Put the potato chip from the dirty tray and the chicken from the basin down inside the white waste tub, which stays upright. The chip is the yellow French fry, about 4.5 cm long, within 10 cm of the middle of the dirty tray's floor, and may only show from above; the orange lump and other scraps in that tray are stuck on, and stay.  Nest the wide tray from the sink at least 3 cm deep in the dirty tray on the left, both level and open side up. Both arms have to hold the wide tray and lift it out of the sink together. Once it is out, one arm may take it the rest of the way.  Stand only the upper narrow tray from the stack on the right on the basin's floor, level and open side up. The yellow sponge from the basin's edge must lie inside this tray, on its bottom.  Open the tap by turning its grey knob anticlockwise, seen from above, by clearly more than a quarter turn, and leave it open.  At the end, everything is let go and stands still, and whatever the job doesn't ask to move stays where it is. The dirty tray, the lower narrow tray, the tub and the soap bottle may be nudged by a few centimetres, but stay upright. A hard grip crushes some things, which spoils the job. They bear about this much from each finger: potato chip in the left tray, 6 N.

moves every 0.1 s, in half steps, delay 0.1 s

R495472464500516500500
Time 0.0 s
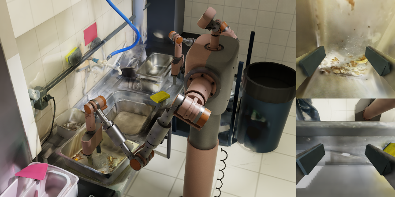C535 R552800736500600500461500408078e614757775 L437801554500600498535501594078e492779526

R490444438503534501500 L502502495
R489460458504564503500 L502502495
R494488492503594501500
R501500506500602500500
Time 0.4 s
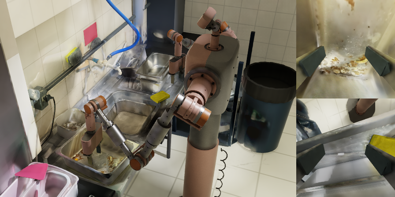C535 R551793726500600501429501430078e603762770 L437801554500600499535501594078e492779526

R500500504501602502500
R501500506501556502500
R500500504500510500500
R501500506
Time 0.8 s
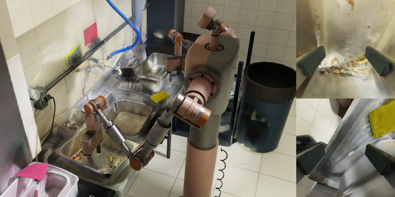C535 R551793727500600500403500477078e603767766 L437801554500600499535501594078e492779526

R502500508
R502500508
R501500506
R502500504
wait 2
R489498483499500503500e482504491
R464492435496502509500e444516471
R441484384492504515500e403524445
R435474355490500519500e385522427
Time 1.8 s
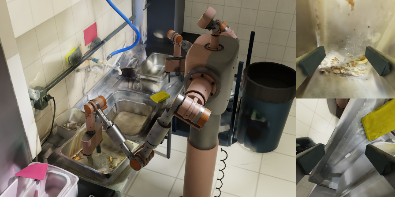C535 R547792719496600499402496481078e597768762 L437801554500600499535501594078e492779526

R445468362490498519500e394514427
R466474405493498513500e429506447
R488488459497498506500e470502477
R498498492
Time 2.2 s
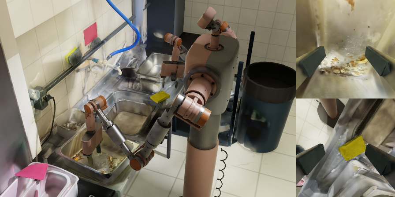C535 R537787695486599492403484481078e578771750 L437801554500600499535501594078e492779526

hold
hold
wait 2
R491502500499506498500e495500494
R469506501497526495500e484504482
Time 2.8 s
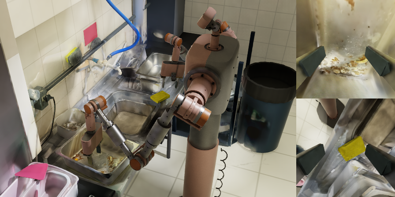C535 R537787695485599492403484481078e578771749 L437801554500600499535501594078e492779526

R444512500497550490500e469508462
R428522497498566488500e460512444
R424532497501576484500e457512435
R432540495505580479500e454510429
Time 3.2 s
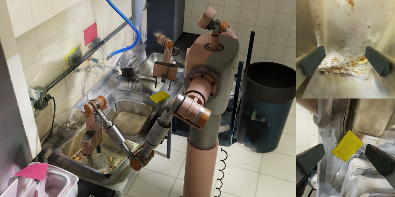C535 R525790696490599496403491524078e572773741 L437801554500600499535501594078e492779526

R444542493509576479500e458506429
R459538490510564481500e466504435
R475532491510548485500e475502448
R487520493506528490500e485502467
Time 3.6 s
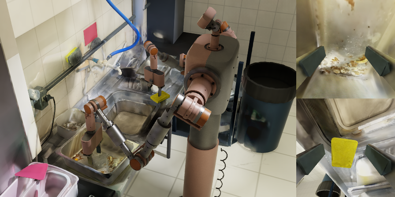C535 R514798695503600504426500567078e565774729 L437801554500600499535501594078e492779526

R495508496503510496500e493500486
hold
hold
hold
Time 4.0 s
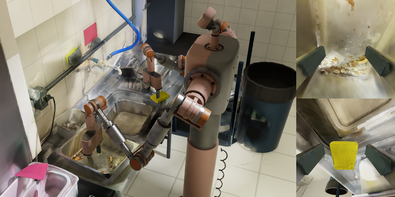C535 R513801695508600506435500576078e563775725 L437801554500600499535501594078e492779526

hold
R504512503
R506522503
R506528503499502498500
R506526503
R509528504500502500500
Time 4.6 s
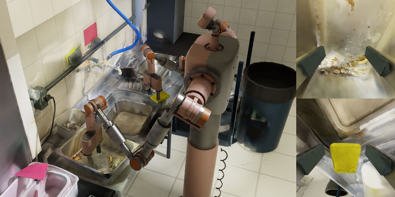C535 R513804694508600505435501576078e565776725 L437801554500600499535501594078e492779526

R509528504
R506528503502502499500
R506526503
R505516502500502500482
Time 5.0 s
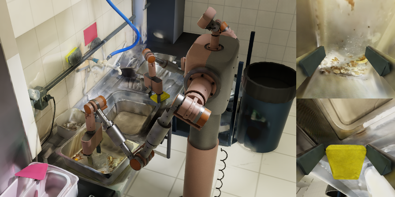C535 R515809695508600506436501577078e568778725 L437801554500600499535501594078e492779526

R503506501500502500482
R500500500500500500494
hold
hold
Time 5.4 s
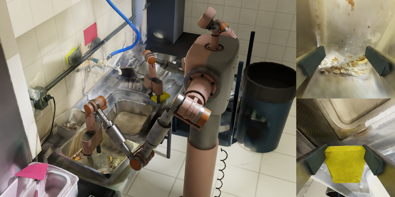C535 R515811695508599506436501577063e569779725 L437801554500600499535501594078e492779526

hold
R492486489497500504500
R482470475497500506500
R476454463496500509500
R471446454493500513500
R469444453494500514500
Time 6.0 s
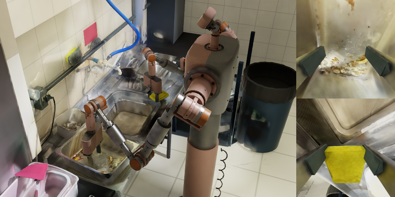C535 R512805691503600504437499578063e566777723 L437801554500600499535501594078e492779526

R469444453494498514500
R481420472493484517500
R493396490494472519500
R496388500493470522500
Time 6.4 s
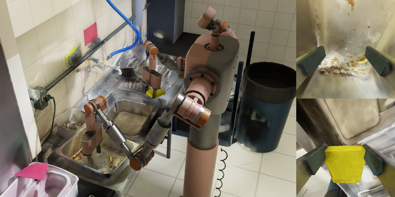C535 R507793683494600499434496575063e560774719 L437801554500600499535501594078e492779526

R496388500493470522500
R496390500492470520500
R496390500492468520500
R496390500493468522500
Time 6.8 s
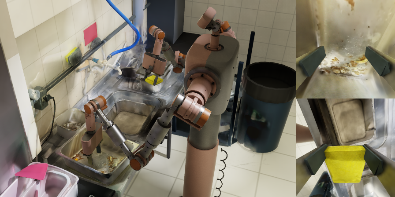C535 R507767683479597490418488556063e551764722 L437801554500600499535501594078e492779526

R496388497493470522500
R497434499495484512500
R498480501497496504500e494486510
Re501496511
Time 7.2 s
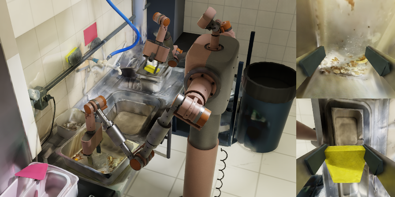C535 R506750683470594482412480542063e544755724 L437801554500600499535501594078e492779526

hold
hold
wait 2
R497508515501498497500e507504512
R492530554503498492500e528512544
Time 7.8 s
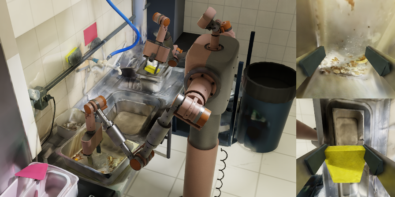C535 R506751683471594482411480541063e545756726 L437801554500600499535501594078e492779526

R492558606503498485500e554522582
R500582651503498480500e582526608
R514594680502500478500e604524620
R532592689502500478500e615516616
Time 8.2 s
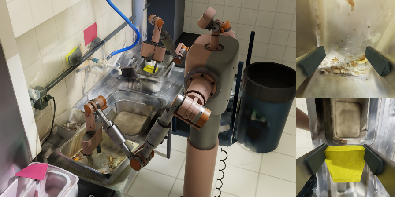C535 R505763706481597483408488537063e557759741 L437801554500600499535501594078e492779526

R547582679501502481500e611506600
R548564647499504485500e596500576
R535538592500504491500e563498546
R518514538e528498519
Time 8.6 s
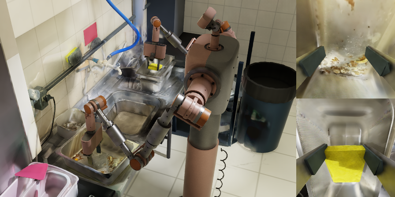C535 R513778740493598484407499537063e576761760 L437801554500600499535501594078e492779526

R504504507
R501500502
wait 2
R499512498
R499524498
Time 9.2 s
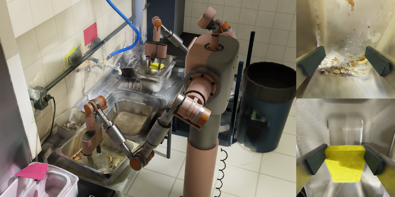C535 R514779742493598484407500538063e579760762 L437801554500600499535501594078e492779526

R502530499
R503530501
R503530501
R500530500
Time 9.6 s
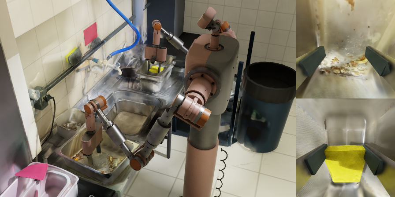C535 R514785741493598483407500537063e582763761 L437801554500600499535501594078e492779526

R500530500
R502528499
R503518501
R501506502499500498515
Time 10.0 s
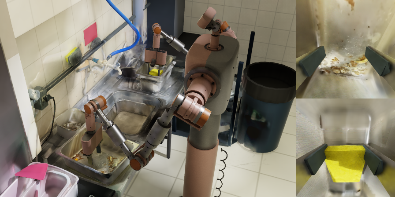C535 R514791741493598483407500537063e585765761 L437801554500600499535501594078e492779526

R501500502500500500515
hold
hold
hold
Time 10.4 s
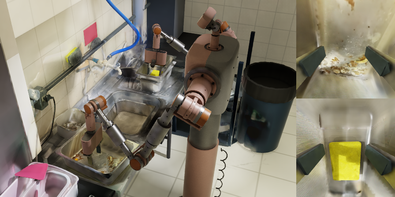C535 R514791741493598483407500537078e585765761 L437801554500600499535501594078e492779526

hold
R500460500
R500420500
R496398500498500501464
R496394500498500501464
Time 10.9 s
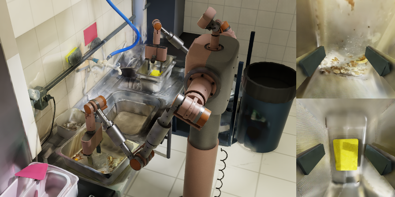C535 R515781742494598484407501537068e580762762 L437801554500600499535501594078e492779526

R482410478502512512484
R468428456505524522500
R463440443507524526500e452506455
R461444439507524526500e447506451
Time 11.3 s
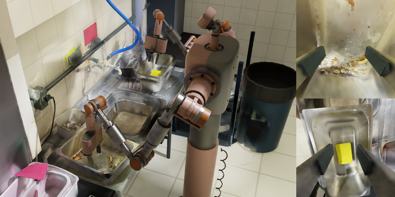C535 R511764737483598487413491548043e570756760 L437801554500600499535501594078e492779526

R462446436505526527500
R463448438507526526500
R479470464503514514500
R494490489
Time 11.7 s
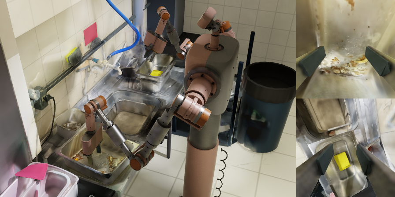C535 R503753724464593495427475563043e561756751 L437801554500600499535501594078e492779526

hold
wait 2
L499500503501508502500e499500494
L496498509501530506500e492496472
L497496515498558510500e485492447
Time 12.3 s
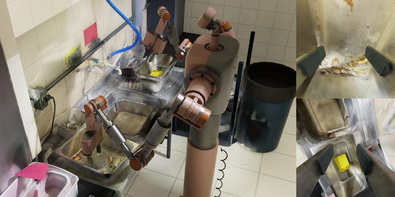C535 R503753723463593495427474563043e559756749 L437801555499600499541501591078e491779524

L508500520498580510500e482486428
L526508525497592506500e480480415
L550518521495598503500e482474410
L569526516495596496500e484472414
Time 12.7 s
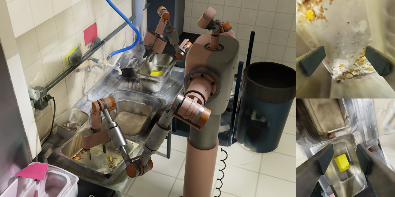C535 R503753723463593495427474563043e559756749 L440801560493600501586506551078e488776510

L578528506495584491500e488470425
L571526497494566489500e492474441
L548518493496540493500e495484464
L520508496498514496500e501494484
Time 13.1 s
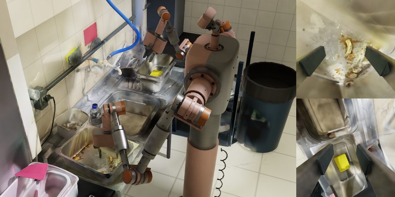C535 R503753723463593495427474563043e559756749 L454806562498600501600502499078e486771497

L504502500
hold
hold
hold
L497506499502504499464
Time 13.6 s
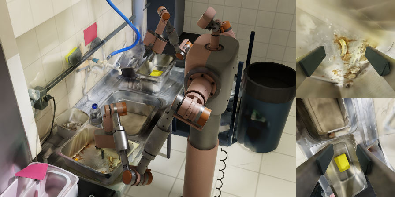C535 R503753723463593495427474563043e559756749 L457807561500600500600500493078e486770495

L496512500503508501464
L497518499501504502473
L500522500500500500485
L500514500499500498478
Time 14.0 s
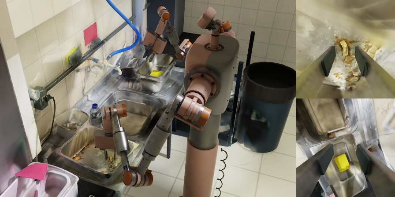C535 R503753723463593495427474563043e559756749 L456810562500600502599501489036e486770493

L499504498500500500482
L500500500500500500494
hold
hold
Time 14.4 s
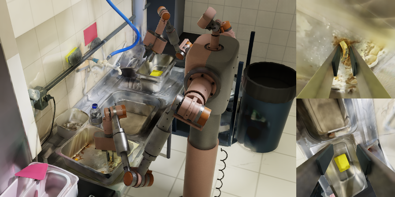C535 R503753723463593495427474563043e559756749 L456811562500600501599500490018e487771493

hold
L500500500500500500493
L500500500500500500493
hold
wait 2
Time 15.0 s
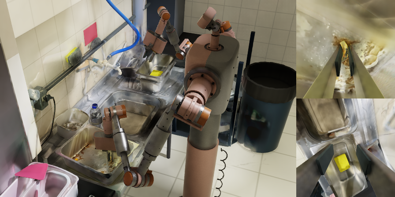C535 R503753723463593495427474563043e559756749 L456811562500600501599500490012e487771493

hold
L500496500
L500494500
L500472500
L500450500
L478434518
L458426536
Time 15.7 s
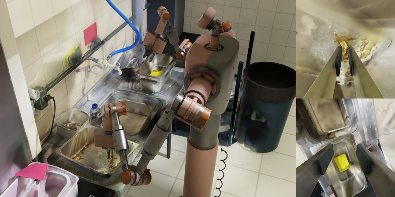C535 R503753723463593495427474563043e559756749 L456805561501600500599499489012e483768496

L445428547
L442434549
L440436550
L439436552
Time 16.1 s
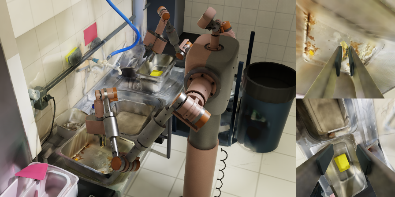C535 R503753723463593495427474563043e559756749 L446792569500600501599500489012e474762506

L439438552
L441440551
L441440551
L439440552
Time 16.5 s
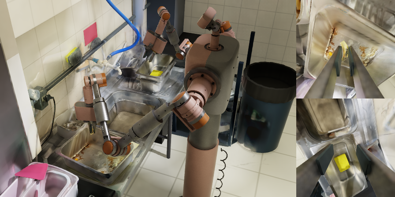C535 R503753723463593495427474563043e559756749 L432778581500600501599500490012e463749520

L438440553
L438440553
L439440552
L443442550
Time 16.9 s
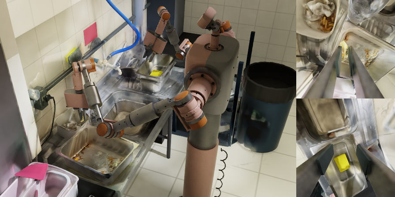C535 R503753723463593495427474563043e559756749 L419766592500600501599500489012e457735532

L466466529
L491488509
hold
hold
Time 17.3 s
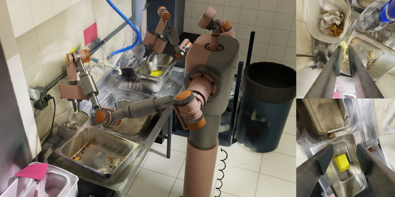C535 R503753723463593495427474563043e559756749 L413759598499600502599501489012e455726539

hold
L491512509504496503500e502508504
L468544533510488506500e511528517
L442582558515478512500e523548531
L431608566517474516500e531562538
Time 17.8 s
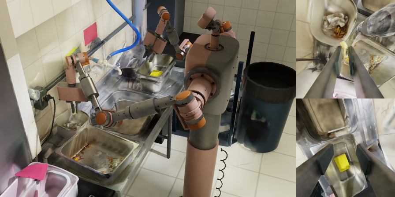C535 R503753723463593495427474563043e559756749 L408765602495600506600505496012e457729541

L433616558516476517500e536564538
L448602543509480513500e533554532
L471568527506488508500e523534522
L492528511504494503500e511516508
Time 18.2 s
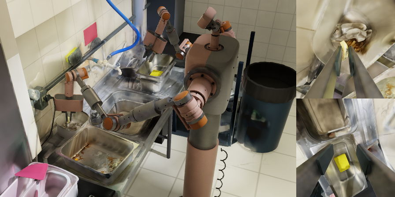C535 R503753723463593495427474563043e559756749 L396785612484598513598515512012e463740547

L499506503
hold
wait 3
L499512498
L499524498
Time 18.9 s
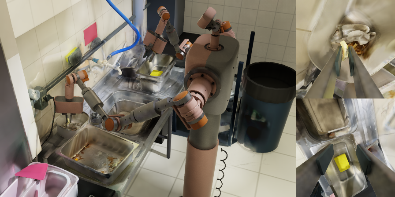C535 R503753723463593495427474563043e559756749 L395789613482597514598516514012e464742548

L500528500
L502530499498502501500
L499530498
L500530500e499504489
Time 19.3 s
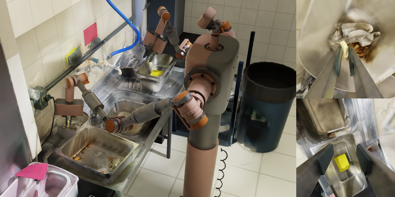C535 R503753723463593495427474563043e559756749 L394794613481597515598516515012e465744548

L502530499e496502488
L501530497
L499518498500500500515
L500504500500500500515
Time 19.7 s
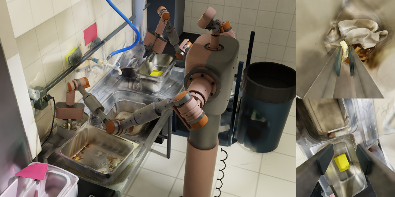C535 R503753723463593495427474563043e559756749 L394799614481597515598517514012e465745547

hold
hold
hold
hold
